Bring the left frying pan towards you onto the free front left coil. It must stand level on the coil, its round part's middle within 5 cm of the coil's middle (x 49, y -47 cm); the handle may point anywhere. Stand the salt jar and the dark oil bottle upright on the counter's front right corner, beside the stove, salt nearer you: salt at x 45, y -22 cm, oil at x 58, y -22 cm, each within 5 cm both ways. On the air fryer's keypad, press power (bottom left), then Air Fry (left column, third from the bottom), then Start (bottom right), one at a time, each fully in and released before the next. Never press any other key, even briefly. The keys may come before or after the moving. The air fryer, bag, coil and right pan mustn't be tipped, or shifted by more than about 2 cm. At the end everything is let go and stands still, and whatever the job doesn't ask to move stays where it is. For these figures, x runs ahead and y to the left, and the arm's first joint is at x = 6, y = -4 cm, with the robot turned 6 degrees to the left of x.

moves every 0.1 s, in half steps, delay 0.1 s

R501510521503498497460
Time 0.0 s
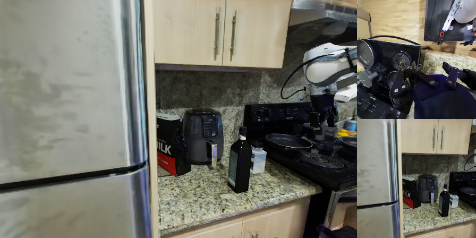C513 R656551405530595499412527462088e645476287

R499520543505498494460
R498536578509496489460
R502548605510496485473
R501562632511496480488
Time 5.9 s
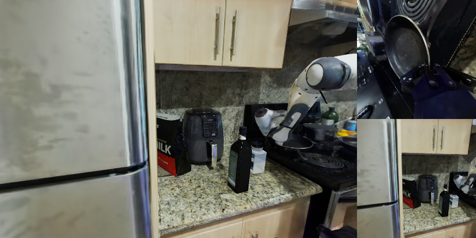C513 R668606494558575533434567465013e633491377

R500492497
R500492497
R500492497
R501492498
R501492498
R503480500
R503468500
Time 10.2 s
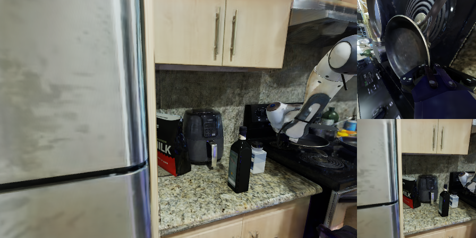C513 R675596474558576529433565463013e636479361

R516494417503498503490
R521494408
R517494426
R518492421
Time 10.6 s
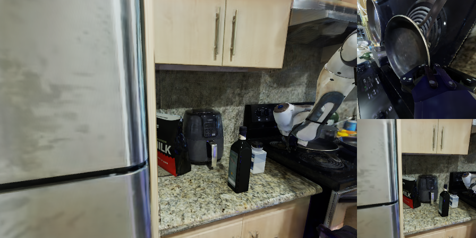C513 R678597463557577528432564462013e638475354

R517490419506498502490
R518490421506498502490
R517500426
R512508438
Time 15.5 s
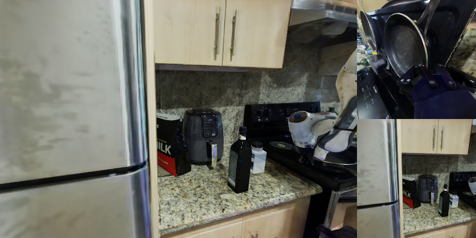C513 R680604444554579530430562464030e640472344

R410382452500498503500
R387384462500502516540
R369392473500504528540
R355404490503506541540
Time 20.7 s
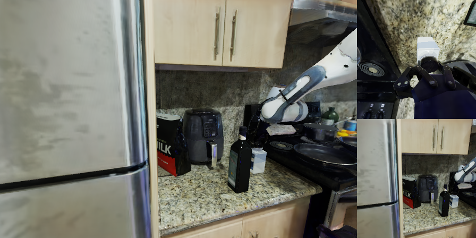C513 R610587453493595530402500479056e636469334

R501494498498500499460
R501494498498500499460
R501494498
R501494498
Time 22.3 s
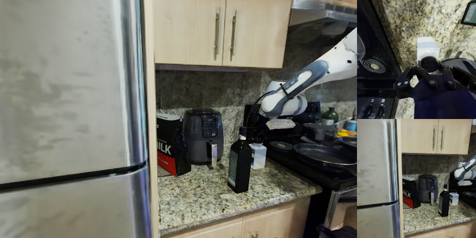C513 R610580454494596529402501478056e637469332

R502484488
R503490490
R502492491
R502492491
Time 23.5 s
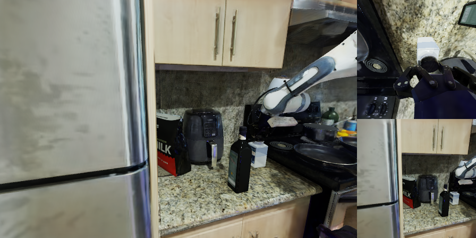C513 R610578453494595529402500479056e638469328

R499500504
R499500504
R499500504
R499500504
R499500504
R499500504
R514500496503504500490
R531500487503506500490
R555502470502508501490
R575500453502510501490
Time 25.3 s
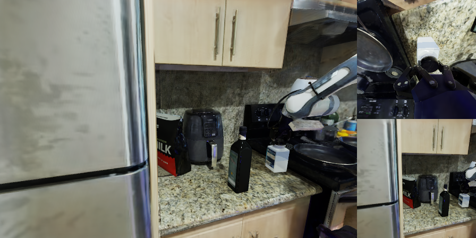C513 R634579441499595531400501493056e645469314

R572496440500510503490
R561496447500508503490
R552506452499506502490
R540514460499504502490
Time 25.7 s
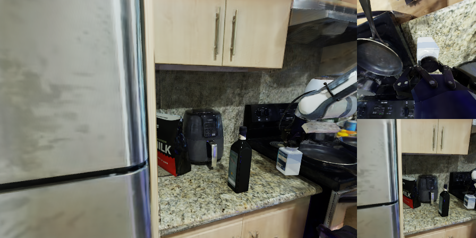C513 R645579434501595531400501499056e647470307

R532520467
R522514476
R511516486
R506516492
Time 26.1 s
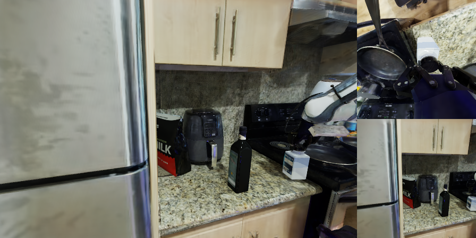C513 R649582430502595530400501502056e647471304

R504518495
R504520495
R506516499
R507518501
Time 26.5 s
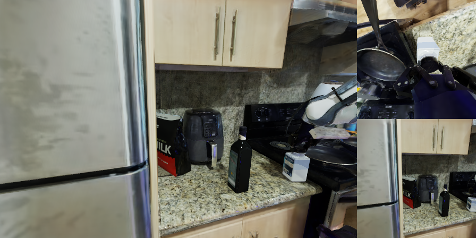C513 R649584429501595530400500502056e647471304

R507520504
R507518504
R509518505
R509516505
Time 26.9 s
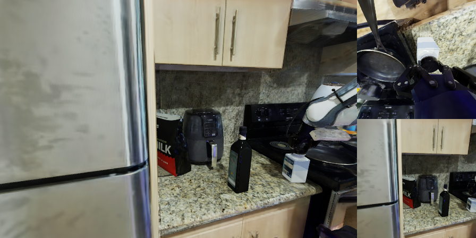C513 R649585428501595531400500502056e647471304

R509514508
R509514508
R509512508
R509512508
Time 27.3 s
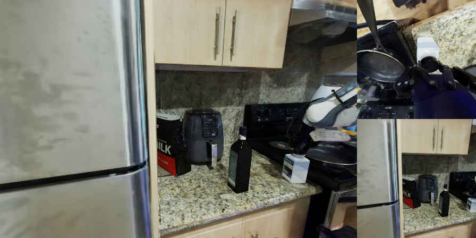C513 R649585428501595531400500502056e647471304

R511510506498496499532
R508510506498498499532
R503506505500498500532
R502504504500498500524
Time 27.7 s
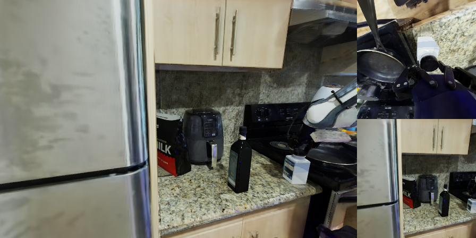C513 R650586429501595532400500501070e647470305

R500508497497500500512
R498510496
R497508497
R497506497
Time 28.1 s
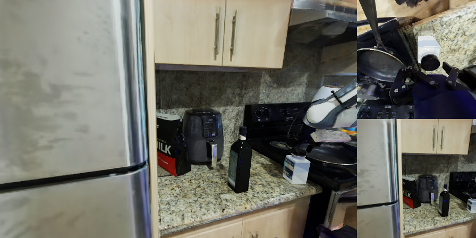C513 R650586429501595532400501501088e647470306

R496502499
R496500499
R496498499
R496498499
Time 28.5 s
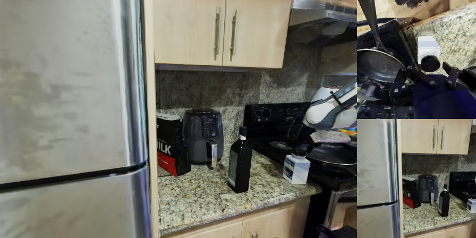C513 R650587429501595531400501500088e647470307

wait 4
R499480492
R499462486
R496430476
R491400467
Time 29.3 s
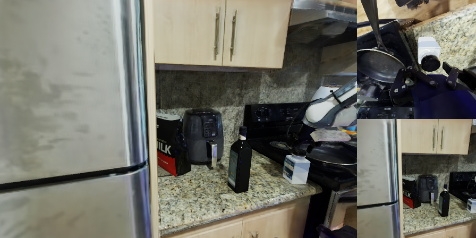C513 R651586429501596529400501501088e647471305

R460378454506492502482
R432368444510486503482
R392380440512478504483
R360398440513472506500
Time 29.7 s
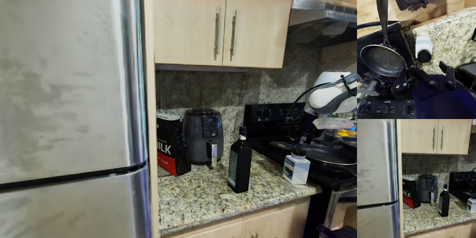C513 R646571426500596529400501497071e649474293

R343414442515468507500
R341428442513468506500
R342434443515468504500
R347434444515468504500
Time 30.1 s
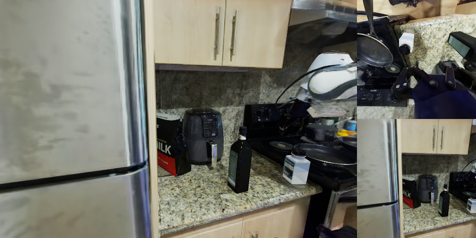C513 R625558420493594534402499483070e654480282

R350432447515468504500
R351430448512468504500
R363430453512470504500
R374432459510474503500
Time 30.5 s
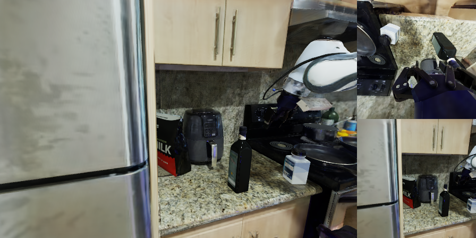C513 R598547412484591538407499463070e660484280

R396442467510478503500
R412452472509482502500
R436466481504486501500
R450476488503490500500
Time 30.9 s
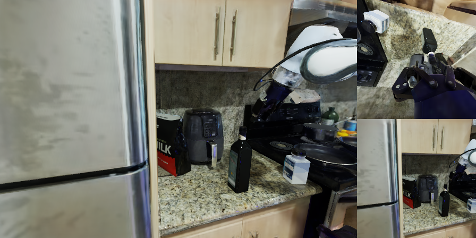C513 R581538407478589540413500451070e663484282

R467484496
R476492501
R485498503
R491500505
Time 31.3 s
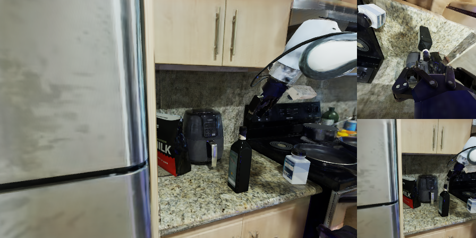C513 R576535405476588540415500448070e664483283

R495502503
R496502505
R497502503
R497500503
R497500503
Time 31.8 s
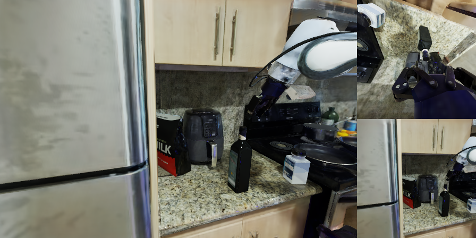C513 R575535405476588540415500448070e663483284

R499500504
R502500504
R503500505
R505500504
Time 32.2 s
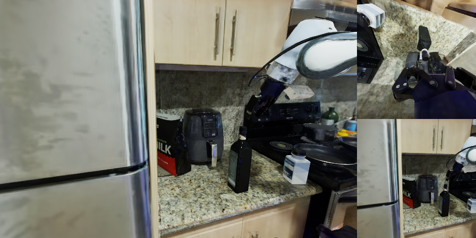C513 R574535405476589540414500448070e663482284

R506500502
R504500501
hold
hold
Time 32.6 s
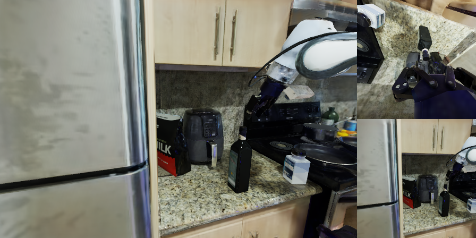C513 R575535406477589540414500449070e662482284

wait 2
R497512503
R494524508
R489546517
R484564526
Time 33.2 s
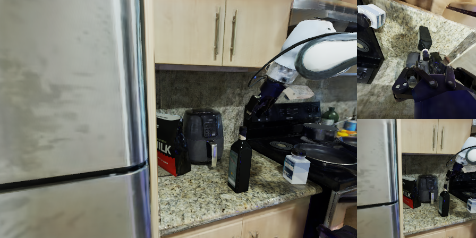C513 R575536406477589539414500449070e662481284

R479580532503498503500
R479586535
R479582532
R482572529
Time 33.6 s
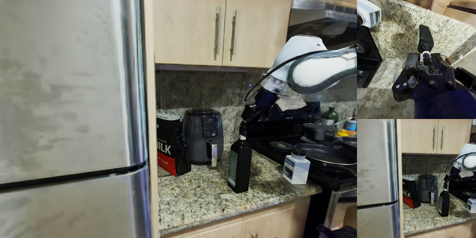C513 R572546410476589539414500449070e658478289

R485558524
R488546521
R490534515
R492526509
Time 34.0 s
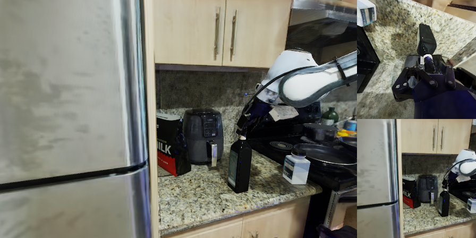C513 R570555413476589539414500449070e654475294

R495518506
R497512503
R497508503
R499508502
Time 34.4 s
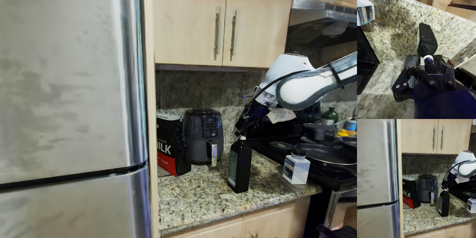C513 R570557414477589539414500449070e653474296

R499508502
R500508500
R500506500
hold
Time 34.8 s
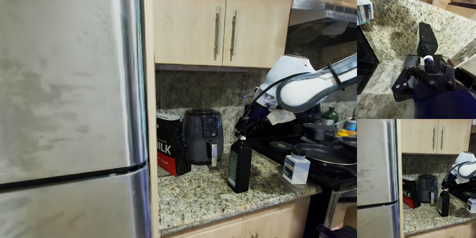C513 R569557414476588540414499449070e653474296

R500498500501498498460
R500498500501498498460
R500498500501498498460
R500498500501498498460
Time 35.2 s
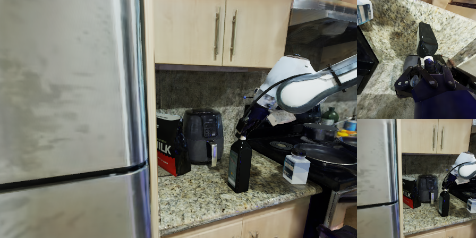C513 R569558414475588540414499449045e653474296

R500498500501498498463
R502498501501498498470
R502498501500500500470
R502498501500500500470
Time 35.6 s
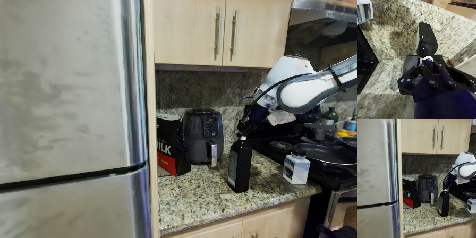C513 R569558414476588540415500448030e653474296

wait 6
R502488501
R502480501
R502464501
R502448501
R500438500
R496428502
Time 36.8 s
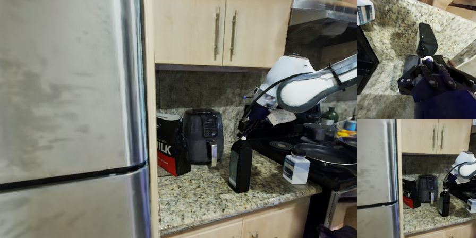C513 R570558414477589539414500448030e653474296

R492428504505500504490
R489432504506498505490
R489436504508498506490
R487440503508498506490
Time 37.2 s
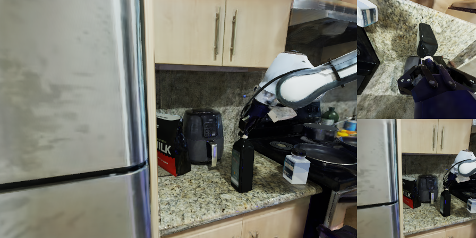C513 R571556414479590537414501449030e653474296

R487442503508498506490
R487442503508498506490
R489446501508498506490
R493460496505500504490
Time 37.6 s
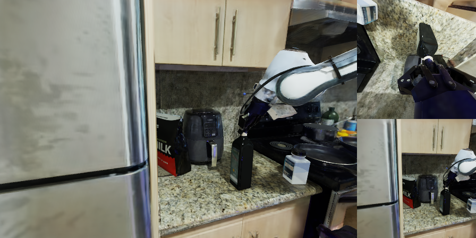C513 R570552415477589539414501448030e654474295

R495480493
R498498493
R497508497
R496512499
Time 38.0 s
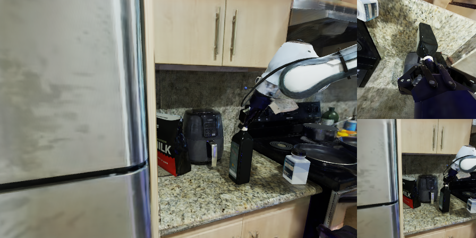C513 R570547414476588541415501448030e655476293

R497512500
R496510502
R497508503
R496504505
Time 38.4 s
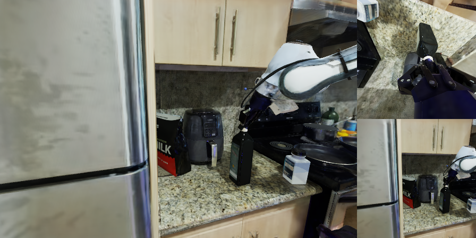C513 R570548414477589540415501448030e655476293

R495502506
R495502506
R496500507
R498500506
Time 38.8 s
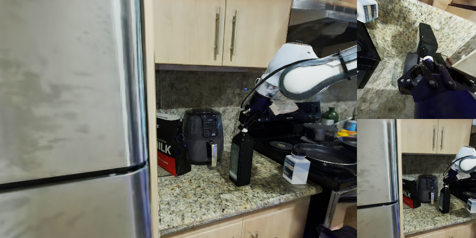C513 R570549414476589540415501448030e655475293

R499500507
R499500504
hold
hold
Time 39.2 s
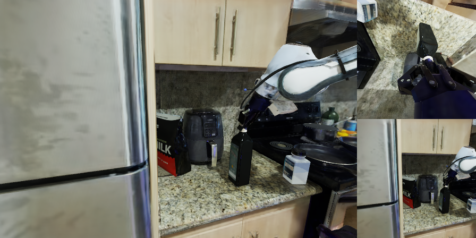C513 R569549414476588540414501448030e655475293

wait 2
R517496514500502500490
R534496525500506500490
R556498543500510500490
R572500554500512500490
R568500550500510500490
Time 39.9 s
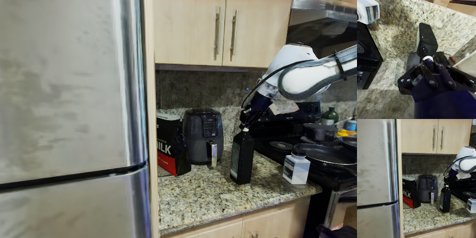C513 R574549418477588541412500452030e654475293

R569500554500508497490
R573500557500508497490
R576500562501508496490
R583502565501510496490
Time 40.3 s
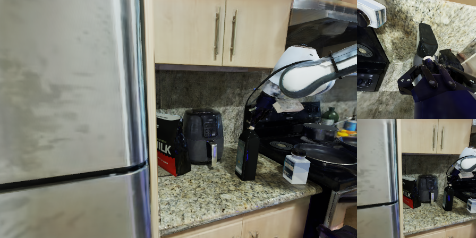C513 R584549425479588542408497460030e652474294

R586502568502510494490
R586504568501510493490
R586504568502510491490
R585502567502510491490
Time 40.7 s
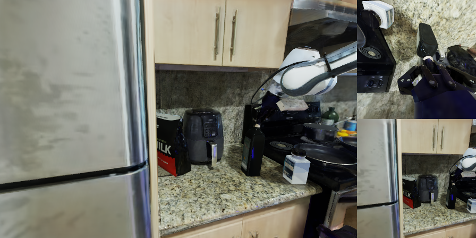C513 R596549434482588543405496468030e650473297

R585502567502508491490
R585502567502508491490
R585504567501508493490
R585504567499510492490
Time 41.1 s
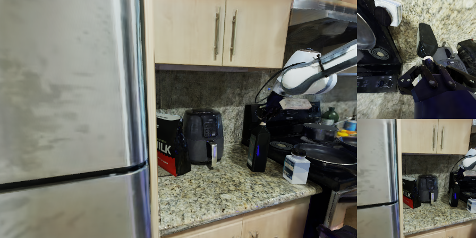C513 R608549443486588545403496476030e648471302

R586504565499510492490
R585504564500510490490
R586504562500508490490
R589504555500508490490
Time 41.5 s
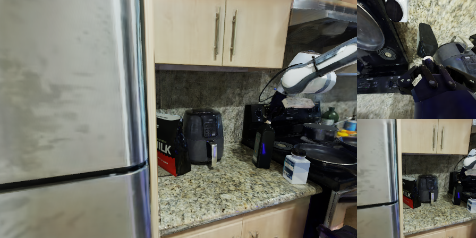C513 R620549452490589545401496485030e646470308

R594504546499508492490
R585504535499506492490
R575512525499504492490
R561518517499502492490
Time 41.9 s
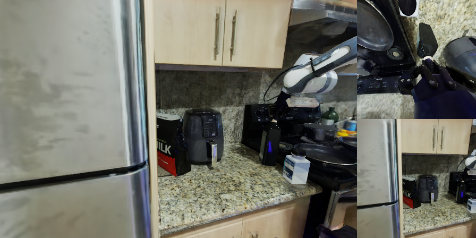C513 R633549459494589546400497493030e645469313

R551522510499500492490
R533518507499498494490
R519522502499496494490
R510524500499494494490
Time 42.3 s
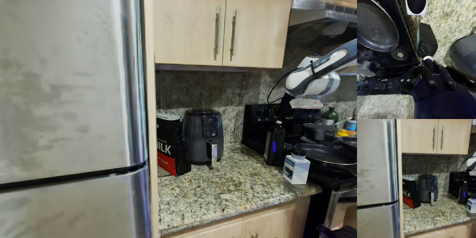C513 R640551461496589546400497497030e644469316

R504526498499494494490
R503528497499494494490
R502526494499492494490
R502526491499492494490
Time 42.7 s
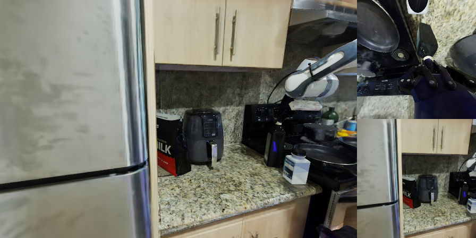C513 R641554462497589546400498497030e644469318

R502528488499492494490
R502524488501492496490
R500520487501492496490
R501518486501492496490
